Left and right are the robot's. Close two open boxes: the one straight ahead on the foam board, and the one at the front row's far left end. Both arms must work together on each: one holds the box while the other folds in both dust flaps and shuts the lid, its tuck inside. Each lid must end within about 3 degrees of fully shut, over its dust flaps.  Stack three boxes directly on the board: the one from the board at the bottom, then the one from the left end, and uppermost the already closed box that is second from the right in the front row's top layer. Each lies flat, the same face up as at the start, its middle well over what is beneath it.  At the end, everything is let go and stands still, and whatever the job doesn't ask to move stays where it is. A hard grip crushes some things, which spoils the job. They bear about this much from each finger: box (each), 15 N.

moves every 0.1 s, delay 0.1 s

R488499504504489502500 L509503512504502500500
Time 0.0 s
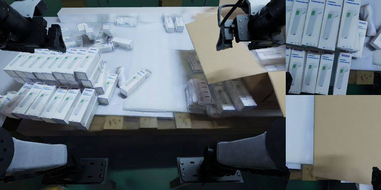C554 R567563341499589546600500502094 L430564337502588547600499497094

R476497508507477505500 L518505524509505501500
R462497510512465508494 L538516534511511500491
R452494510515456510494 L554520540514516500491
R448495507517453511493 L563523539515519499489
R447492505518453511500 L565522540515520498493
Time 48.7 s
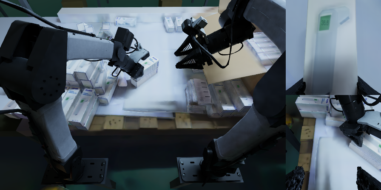C554 R527576340419559504506501600061 L495622372541582539568501427043

L498507492496500502526
L495495489494500503515
L494479487494500503500
L492457489496499503500
L491439490
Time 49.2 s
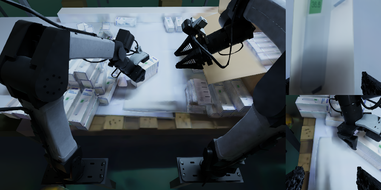C554 R527576340419559504506501600061 L495624369540586532568496426068

L480430480502493501500
L470425469504489501500
L458438452503483502500
L449459441501479504500
L443483429496478506500
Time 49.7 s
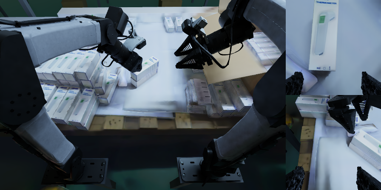C554 R527576340419559504506501600061 L490602361539585536572496431068

L442493427493479508500
L439493434495481507500
L436492439496483507500
L429496451498484507495
L427499461498486506495
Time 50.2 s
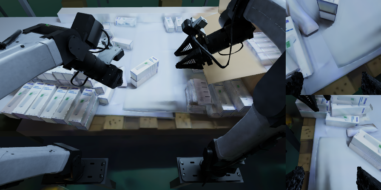C554 R527576340419559504506501600061 L470597336529588537585494447067

L424504471498488507495
L425506475498490507495
L426506479500490506495
L427504482501489506495
L443513486502491506495
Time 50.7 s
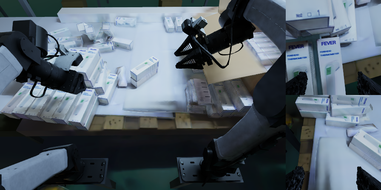C554 R527576340419559504506501600061 L437598329514590541596498473058

L460524490502493505495
L482530492500498503495
L493526494500499502495
L497513497502500503500
L499507497502500503500
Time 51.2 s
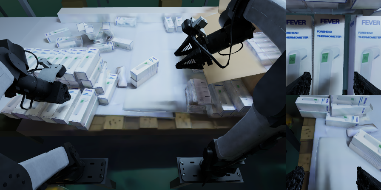C554 R527576340419559504506501600061 L425608325509592538599497483050

L498502498502500503500
L498500498502500503500
L498500498502500503500
L498500497502500503500
L498500497502500503500
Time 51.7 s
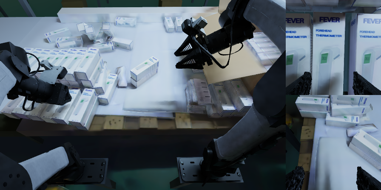C554 R527576340419559504506501600061 L425609325509592538599497483050

L498499497502500503500
L498497498502500503500
L497497499
L497499499
L498501499
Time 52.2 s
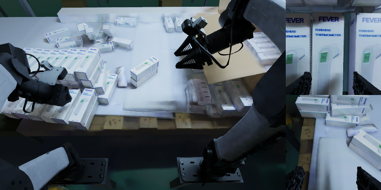C554 R527576340419558504506501600061 L425609324508591540599499483050

L498501499
hold
hold
hold
hold
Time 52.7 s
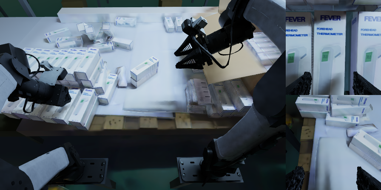C554 R527576340419558504506501600061 L425609324507592540599500483050

hold
L498504503501501500500
L496508505503503501500
L496512505502502501500
L498512505
L500513505
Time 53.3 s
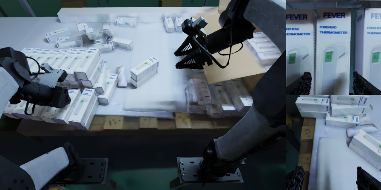C554 R527576340419558504506501600061 L423612324506591540598502483050

L501515505
L502517503
L502515502
L502512502500501498500
L502511501
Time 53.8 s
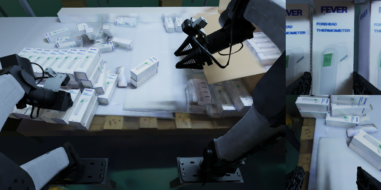C554 R527576340419558504506501600061 L423617324505591541598502482050

L503511499498501497500
L504511497497501497500
L505511496496501496495
L505510496496501496495
L505510496496501496495
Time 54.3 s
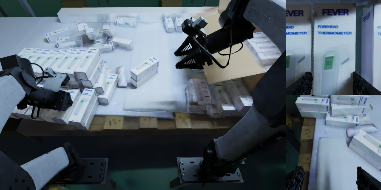C554 R527576340419558504506501600061 L423617325504590543598504482046

L506510496496501496495
L506511495496501496495
L506510495496501496495
L506509495496501496495
L507508495496501496495
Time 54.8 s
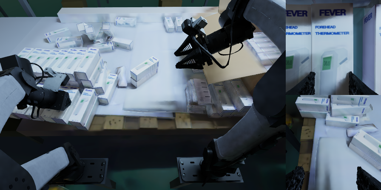C554 R527576340419558504506501600061 L422617325504590543598504482038

L507508495497501496495
L507507495497501497495
L507507495497501497495
L507507495497501496508
L506508494497500496500
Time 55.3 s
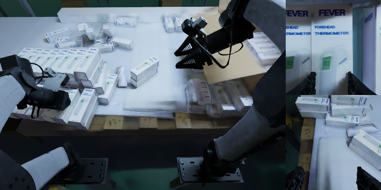C554 R527576340419558504506501600061 L422617326504590544598504482037

L506507494497500496500
L507507495497501496500
L507501495500501498500
L506494496503501500500
L506488495505501501500
L506481495508501503500
L505482497506501502500
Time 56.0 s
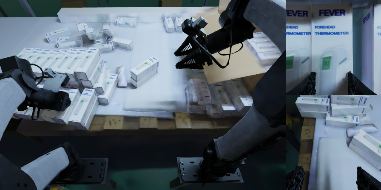C554 R527576340419558504506501600061 L423616325504589546598505482037

L504485499505501502500
L503490501503501500500
L502491501
L501491502
L502491502503501500500
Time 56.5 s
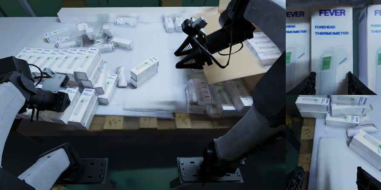C554 R527576340419558504506501600061 L423615324502588548598507482037

L502491502503500501500
L501491502503500501500
L500493503
L499495503
L499496503
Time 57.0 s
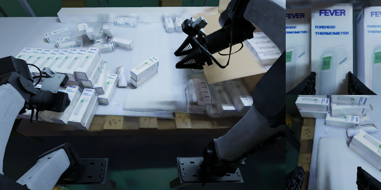C554 R527576340419558504506501600061 L424613323502587549598508482037

L499496503
L499496503
L499497502
hold
hold
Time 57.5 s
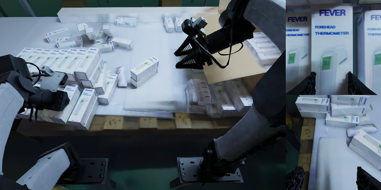C554 R527576340419558504506501600061 L424612324502586550598508482037

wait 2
L502490496504500502500
L504478493509500505500
L511466483514502507500
L517460475517504509500
L520452466509504504500
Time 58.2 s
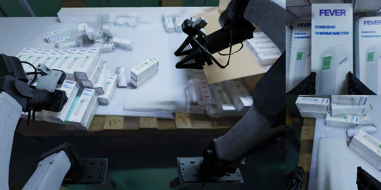C554 R527576340419558504506501600061 L424606322498582557598514483037

L518446460500503499500
L527449478494509498500
L539462494491515497500
L560484517489524496500
L562493531490523496500
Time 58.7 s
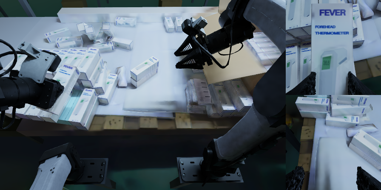C554 R527576340419558504506501600061 L439580315507574566593519468037

L559500546493517498500
L555500558498512499500
L551502568503507499500
L549503573505505499500
L547506573505503499500
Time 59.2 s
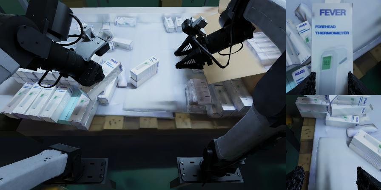C554 R527576340419558504506501600061 L466583331530584545578506437037

L547504572506503499500
L547505570505504500500
L547508569503504500500
L546510568502504500500
L546513566501504500500
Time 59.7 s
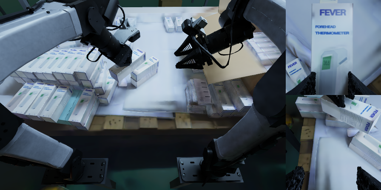C554 R527576340419558504506501600061 L486589356534586539572503430037

L541519558500504501500
L536525551498504501500
L522527532497502502500
L510526517497501503500
L502518504498501503500
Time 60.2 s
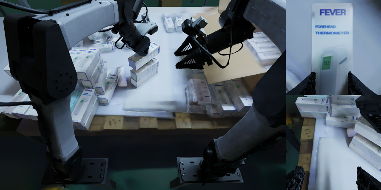C554 R527576340419558504506501600061 L501597377535587535569502427037

L500510502
L500509502
L500509502
L500509502
L500509502
L499509502
L499508503
L499506503
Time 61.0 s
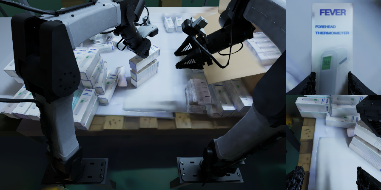C554 R527576340419558504506501600061 L501599377535587534568501427037

L499504502
L499501502
L499500502
hold
hold
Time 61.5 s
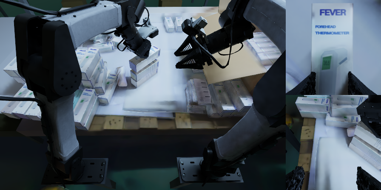C554 R527576340419558504506501600061 L501600378534588534568502427037

hold
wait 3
L500506499498500500500
L500511500
L500514500497500501500
L500517500496500501500
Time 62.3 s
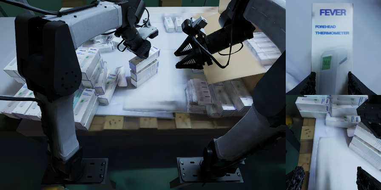C554 R527576340419558504506501600061 L501601378534588534568502427037

L501513501497500501500
L501509501
L500504501
hold
hold
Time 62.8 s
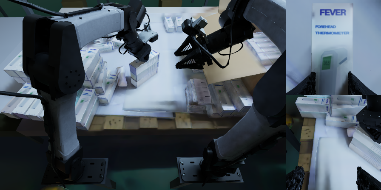C554 R527576340419558504506501600061 L501605378532589531568501427037

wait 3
L500502499
hold
hold
L498503497497499501532
L497504494496499501532
L495494488493500503518
L492481483491500503500
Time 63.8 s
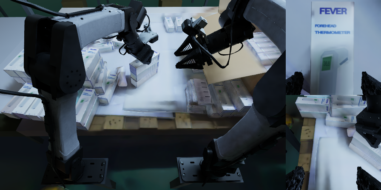C554 R527576340419558504506501600061 L501606378532590531568501427068

L492459486494500502500
L494440490498501500500
L486442485501501499500
L477454477502501498500
L473473470
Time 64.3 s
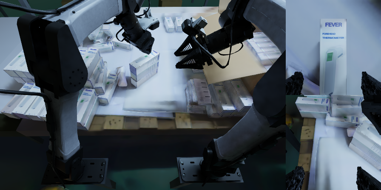C554 R527576340419558504506501600061 L501592378532590531568501426068

L472470472500499498500
L481467482502499497500
L489472486502499497500
L493479488
L494482488
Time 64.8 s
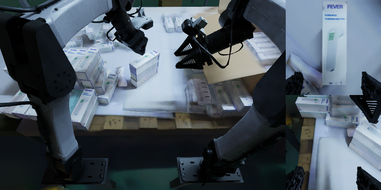C554 R527576340419558504506501600061 L494589372531590530568501427068

L495482488
L495482489
L495482490
L496486494
L497494497
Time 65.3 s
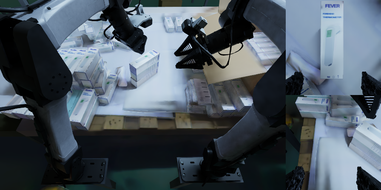C554 R527576340419558504506501600061 L493585370532590530568501426068

hold
L501502501
L501502501
L501502502
L501502502
L501502502
L501502502
L501502502
L501502502
L501502502
L501502502
L501502502
L501502502
L501501502
L501501501
L501501502
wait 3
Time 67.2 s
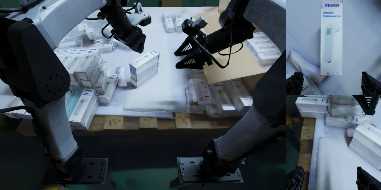C554 R527576340419558504506501600061 L493585369532590530568500427068

L500498500
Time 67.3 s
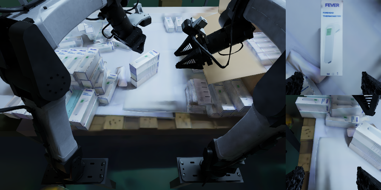C554 R527576340419558504506501600061 L493585369532590530568500427068

done
